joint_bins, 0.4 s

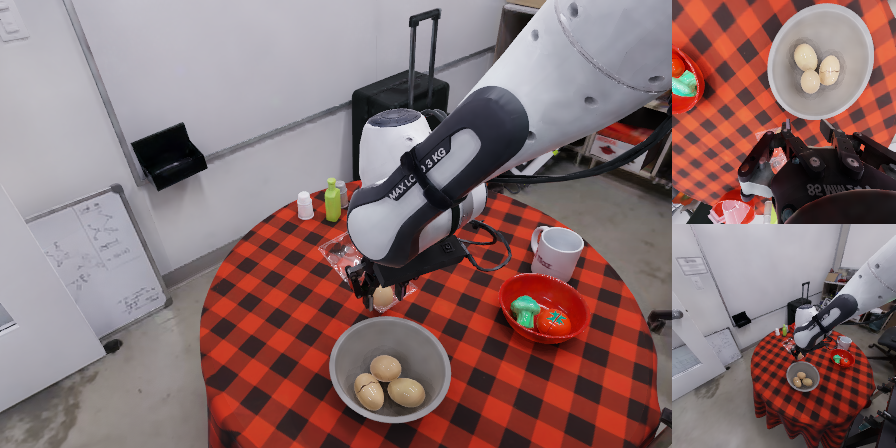R joints 19 44 -12 -105 17 147 16, 635 79 131, 0 2 -100, 34 94 2, 56. Camera 288 468 721, 60 -50 -63, -67 -74 -4

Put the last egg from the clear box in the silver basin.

117 137 126 150 128 115 129 162
